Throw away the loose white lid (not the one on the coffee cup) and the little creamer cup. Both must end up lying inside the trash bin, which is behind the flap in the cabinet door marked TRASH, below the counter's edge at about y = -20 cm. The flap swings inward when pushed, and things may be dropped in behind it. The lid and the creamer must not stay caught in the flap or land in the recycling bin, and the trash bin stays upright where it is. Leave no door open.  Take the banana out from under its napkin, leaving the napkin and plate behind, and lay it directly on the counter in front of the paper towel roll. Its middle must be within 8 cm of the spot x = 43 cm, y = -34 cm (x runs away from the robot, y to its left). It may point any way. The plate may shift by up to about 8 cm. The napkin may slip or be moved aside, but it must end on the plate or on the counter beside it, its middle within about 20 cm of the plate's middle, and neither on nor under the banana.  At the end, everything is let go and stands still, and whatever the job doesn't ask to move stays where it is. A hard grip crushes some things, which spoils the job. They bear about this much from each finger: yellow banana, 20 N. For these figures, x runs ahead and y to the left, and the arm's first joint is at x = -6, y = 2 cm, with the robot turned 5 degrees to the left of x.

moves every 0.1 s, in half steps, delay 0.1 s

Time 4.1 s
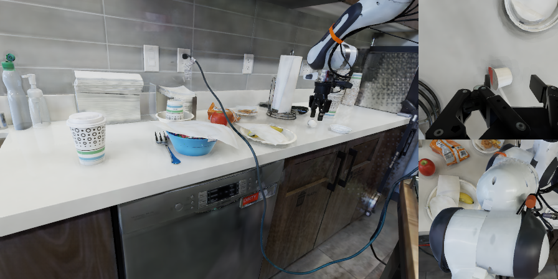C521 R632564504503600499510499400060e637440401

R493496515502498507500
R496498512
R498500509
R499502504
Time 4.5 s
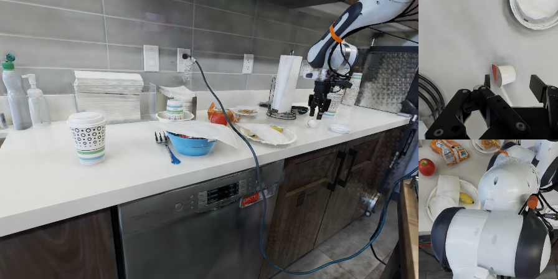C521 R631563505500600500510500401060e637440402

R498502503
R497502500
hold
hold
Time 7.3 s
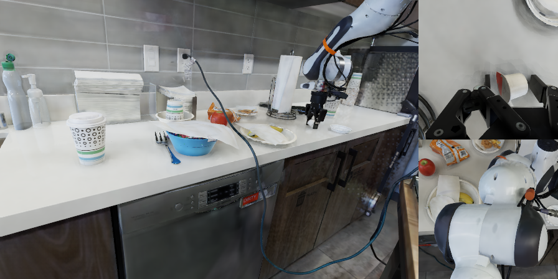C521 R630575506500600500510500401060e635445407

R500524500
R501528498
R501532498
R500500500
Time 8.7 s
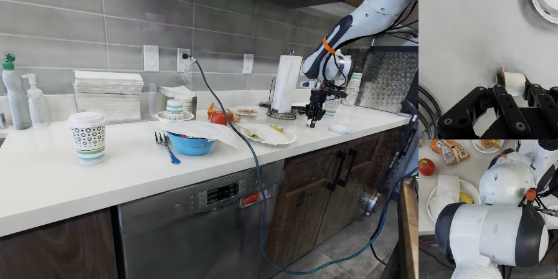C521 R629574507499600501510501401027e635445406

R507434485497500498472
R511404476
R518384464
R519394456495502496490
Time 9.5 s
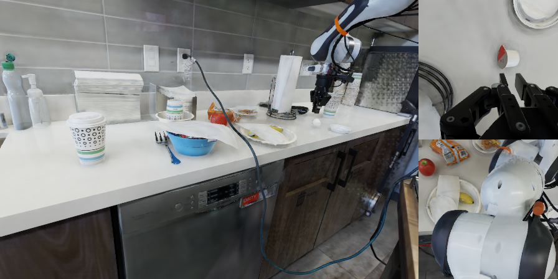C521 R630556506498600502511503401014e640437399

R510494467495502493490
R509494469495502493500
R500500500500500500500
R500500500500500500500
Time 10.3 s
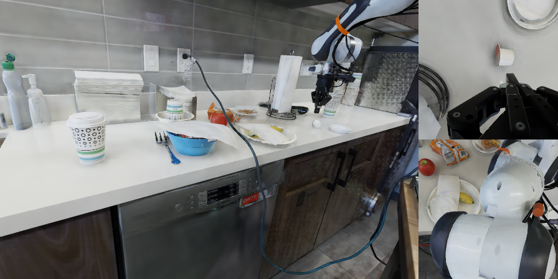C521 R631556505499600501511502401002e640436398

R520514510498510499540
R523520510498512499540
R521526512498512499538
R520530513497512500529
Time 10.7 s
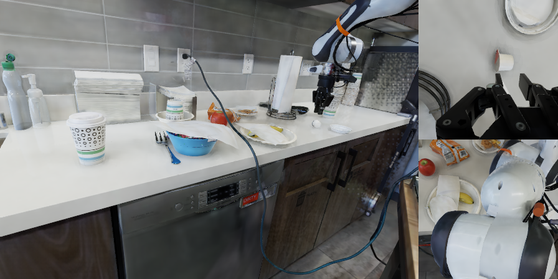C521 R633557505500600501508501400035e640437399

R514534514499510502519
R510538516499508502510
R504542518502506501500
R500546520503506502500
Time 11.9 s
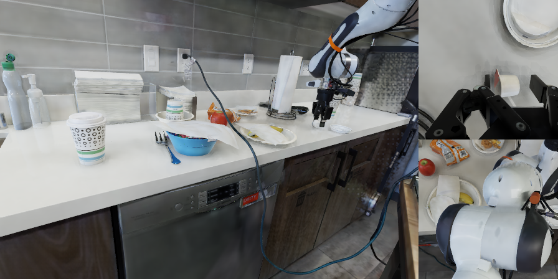C521 R637572504502600499503498400060e637443405

R494508521503500505500
R494508518503500505500
R495508516
R499508512
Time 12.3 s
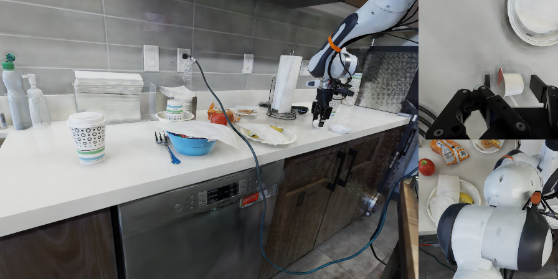C521 R636572506501600499502499400060e637443406

R499506507
hold
hold
hold
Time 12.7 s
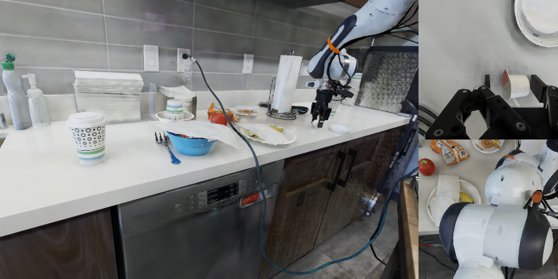C521 R636573507500600500502500400060e637444407

hold
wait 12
R500498497500500500460
R500498497500500500460
R500498497500500500460
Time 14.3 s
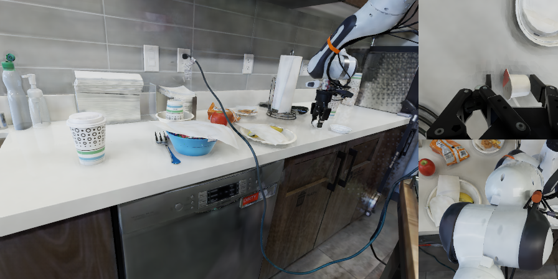C521 R636573507500600500503500400052e637444407

R500498497500500500460
R500496497500500500463
R500498497500500500472
R500498497500500500472
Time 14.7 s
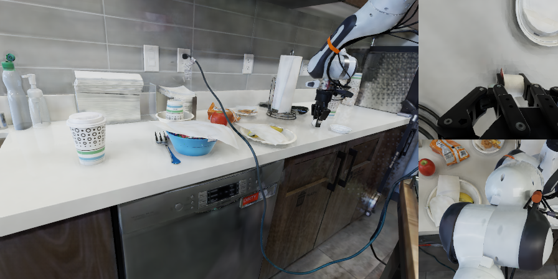C521 R636573507500600500503500400027e637444407

R501498496500500500472
R501474496
R502448494
R507420488
R514400476
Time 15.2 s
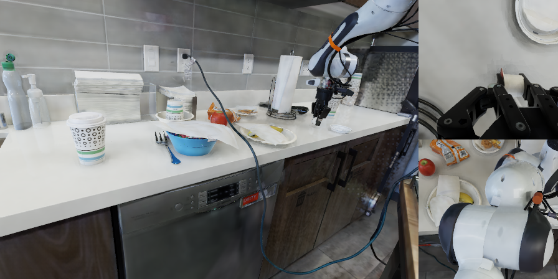C521 R636570508499600502502502400027e638443405

R518410468
R517426465495500496490
R515456471494502495490
R512480479495502493490
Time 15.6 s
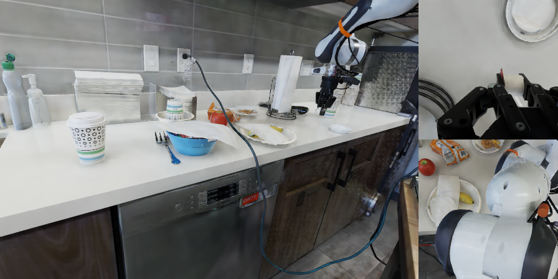C521 R637557506497600503504503400027e642437399

R510496485495504493490
R509502489495504493490
R509502492495504493490
R509498495496502492490
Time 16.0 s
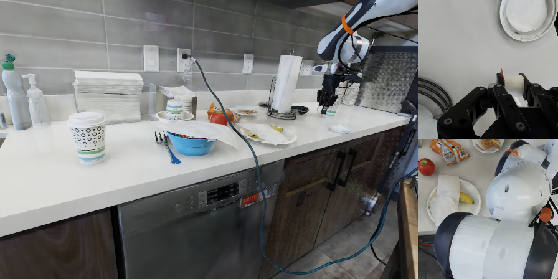C521 R637556504497600502504502400027e643435398

R508498496497502495490
R504498498
hold
R502498504
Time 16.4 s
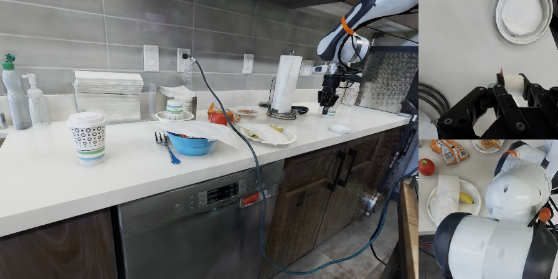C521 R638556503499600501503501400027e643435397

R499498504
R499498504
hold
hold
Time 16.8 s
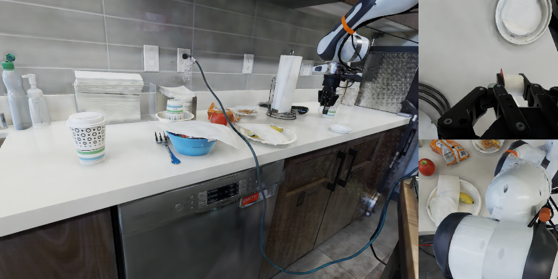C521 R638555503499600500503500400027e643435397

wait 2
R512508481496508505490
R522512459494516511490
R543522419487530523490
R556528384483544535490
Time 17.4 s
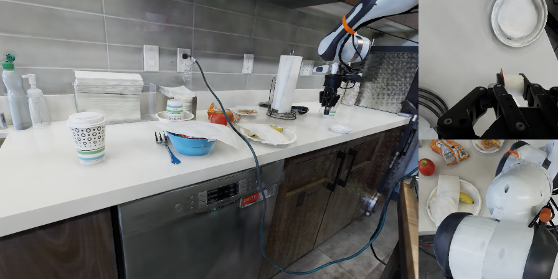C521 R640557501499600498499498400027e644435397

R566528358481552544490
R569524345482556549490
R563522343483556550490
R555522342485556552490
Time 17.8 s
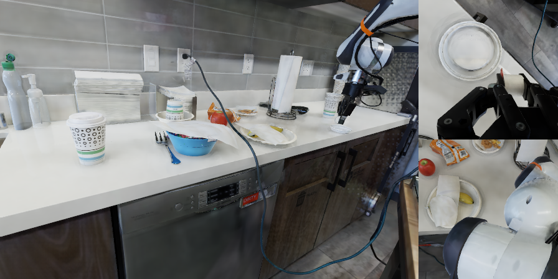C521 R652563484480597489473484405027e651431394

R526536363490558548490
R499552382493560545490
R457576415499562537490
R429598441504564531490
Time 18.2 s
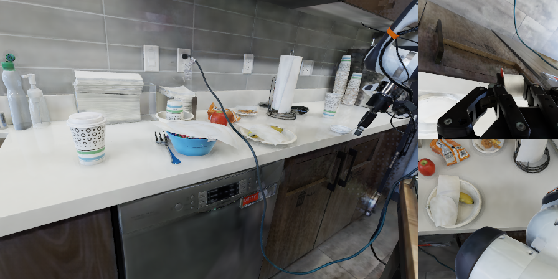C521 R657569464455589491451467419027e658428390

R417618463505566522490
R420634470504564514490
R429640474504562511490
R436642478504560508490
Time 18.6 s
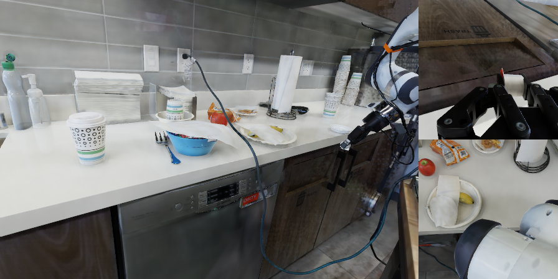C521 R642583459440579511433458439027e654432396

R445636495512552507490
R451630510521546506490
R458614533533534506490
R465602551542526502490
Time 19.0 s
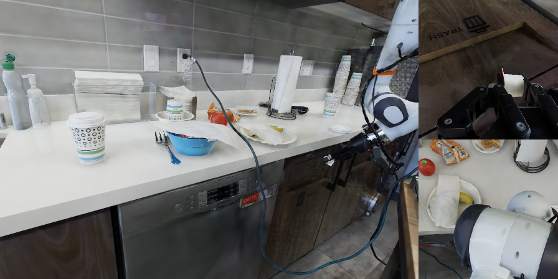C521 R629600459439573532423455455027e646442408

R475592561543520501490
R479586565541516499490
R480580564536512503490
R476572573533512506490
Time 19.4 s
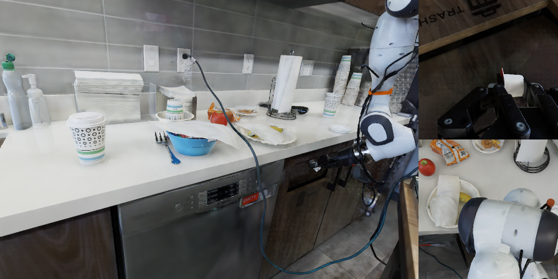C521 R622610467440561552421460454027e640455418

R475564577529512508490e480604551
R477558578527512511490e484600546
R475552577523512513490
R476548575520512516490
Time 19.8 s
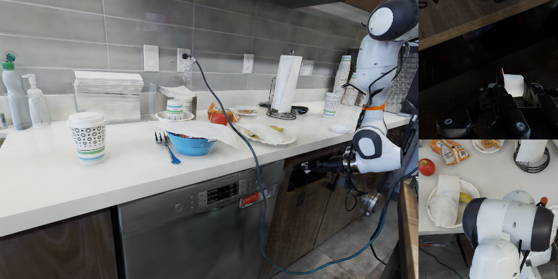C521 R617618476438549561422460452027e637469425

R479542565517510514490
R485536557514510511490
R499526540509510507490
R506518528505512504490
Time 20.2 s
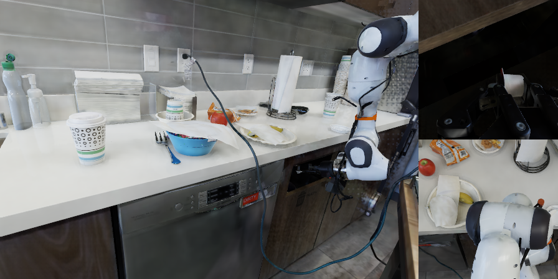C521 R612623485435538565425458449027e636480429

R512510517503512500490
R513506513503510500490
R514504508501510498490
R514504508501510498490
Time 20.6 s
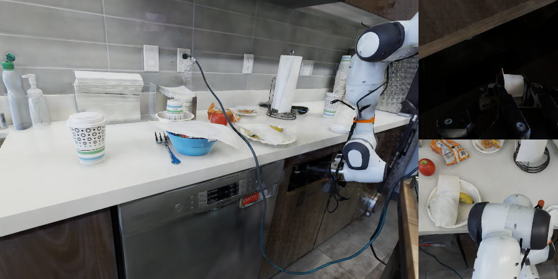C521 R612624486435537566425458449027e636482429

R513504506501508498490
R512504501501506498490
R507504501
R506502499
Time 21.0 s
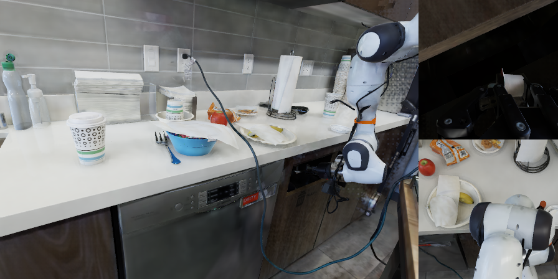C521 R613625487437537569423458452027e637482430

hold
hold
hold
R498500499498500499519
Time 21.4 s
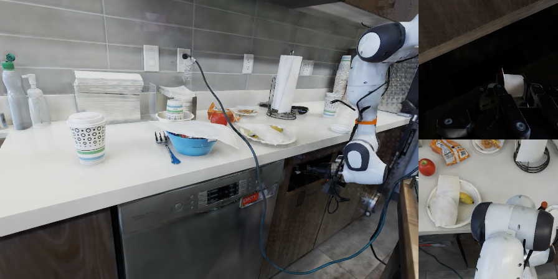C521 R614625487438537569423458452027e638483430

R497500498498500499519
R497502498498500499519
R497502498498498499512
R495502496
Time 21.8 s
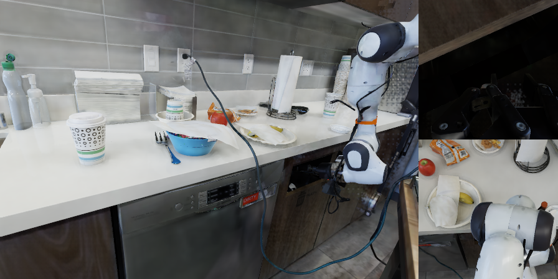C521 R614625487438537569422459453046e638483430

R495500496
R495500496
R495500496
R495500496
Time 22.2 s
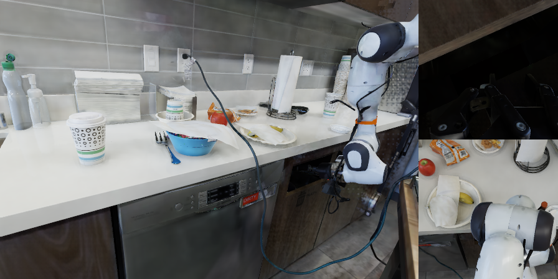C521 R614625487438537569422459453046e638483430

R495500496
R495500496
R494500498
R494500498
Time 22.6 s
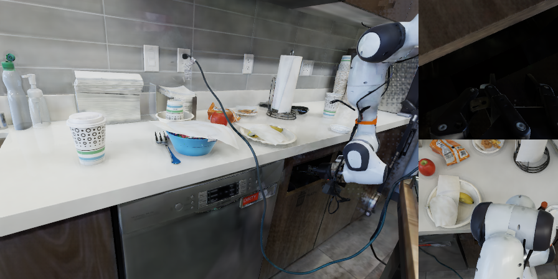C521 R614625487438537569422459453046e638483430

R496498499
R496498499
hold
hold
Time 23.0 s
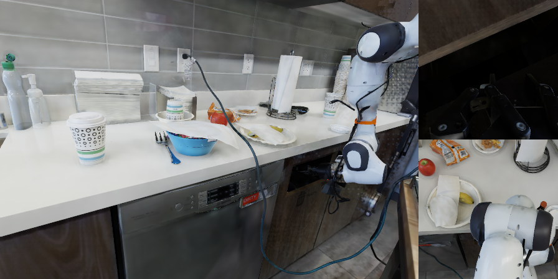C521 R613625487438538569422459452046e637482430

hold
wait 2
R512490481497500495494
R523482462491498488494
R537470437485496480495
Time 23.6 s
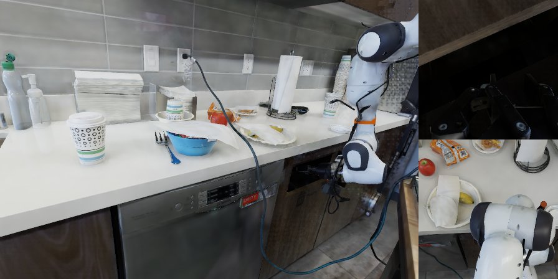C521 R613625486438539568422459452042e637481430

R549456419481494475500
R555440411477494474500
R556430407473492476500
R556420407466492481500e499372430
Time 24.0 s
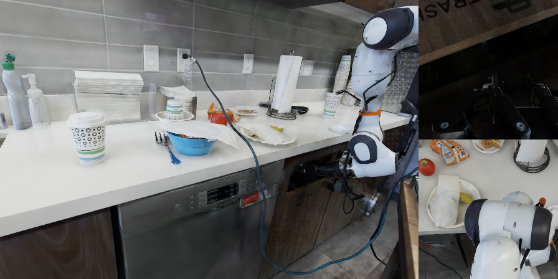C521 R619622476440553560420464452040e636471426

R556416409460494486500e508374425
R558408413455492490500
R560404417451490492500
R570394430456484488500
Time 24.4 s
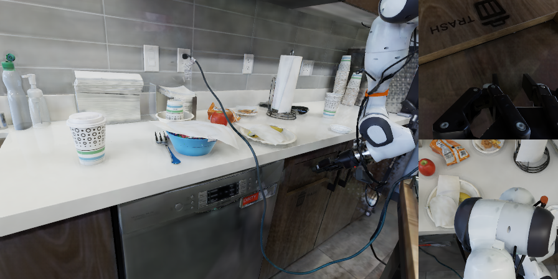C521 R627610463441570540421460454040e639452415

R579386445463478486500
R583378466477468484500
R583372482487460484500
R585368496492456484500
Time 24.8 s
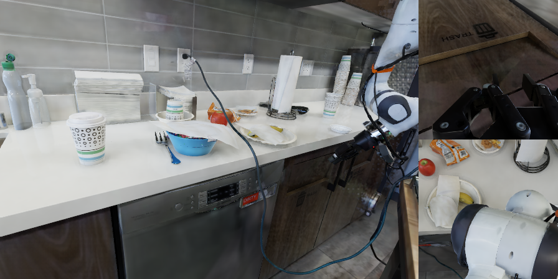C521 R638596458442579520426459447040e646439404

R586368501495452481500
R574374523494460469500
R561378545495466458500
R532402569495484445500
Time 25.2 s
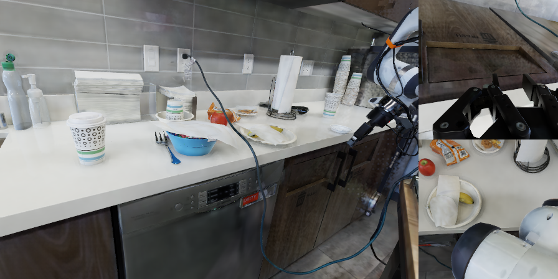C521 R652575461450586503438467429040e656429390

R510426584497496439500
R500452594498504435500
R502472601498508435500
R510506600496510446500
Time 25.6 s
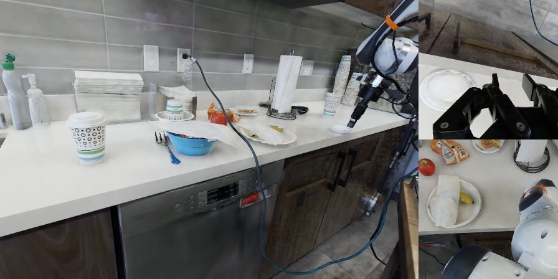C521 R653561474478598501436487424040e657425382

R520534600497512459500
R528554581494510472500
R533562562492508481500
R527554537493508487500
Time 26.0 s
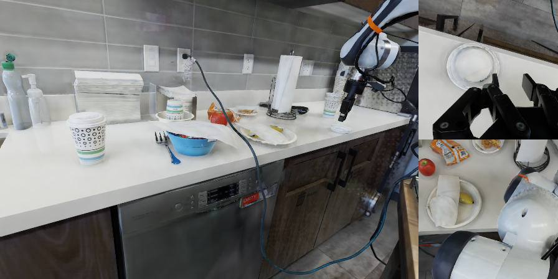C521 R652560488495600504433500426040e651428387

R521540519493508492500
R514530508492508497500
R510522503493508499500
R508522499494508501500
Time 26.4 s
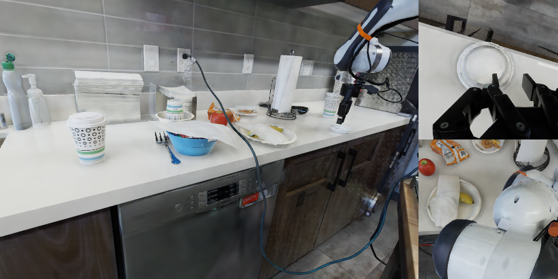C521 R654563491500600503434502425040e646431392

R511522496494508501500
R509520495494506501500
R505516497494504501500
R500508497
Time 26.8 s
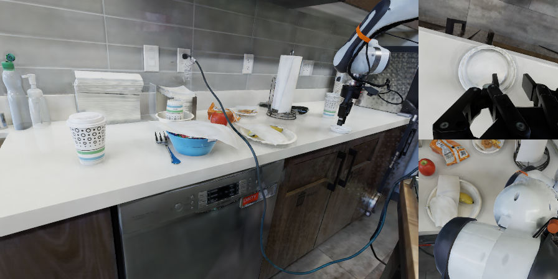C521 R656565491500600502431502427040e646432394

hold
R496498499
R497496498
R497496498
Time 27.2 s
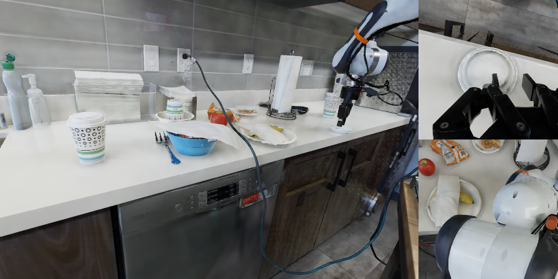C521 R656566491500600500431500428040e645433395

R497498498
R497498498
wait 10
R502500497
R502500497
hold
hold
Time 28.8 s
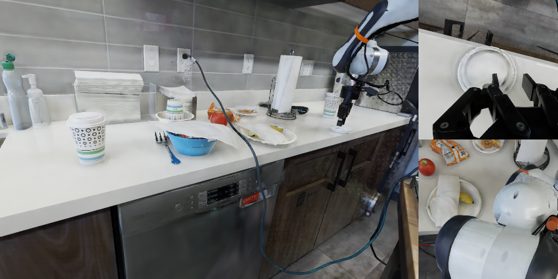C521 R655566491500600500431500428040e645433395

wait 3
R495518496
R491536493
R492544494
R499548502
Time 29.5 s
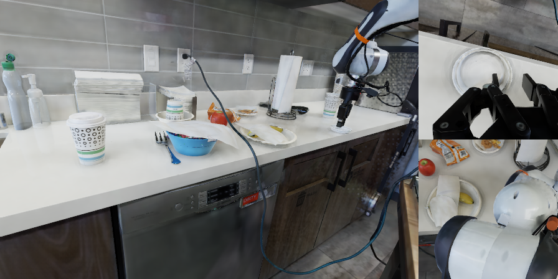C521 R654567489498600499431498428040e645433395

R507540511504500495500
R510530516505500494500
R509520517505500494500
R509514517505500497500
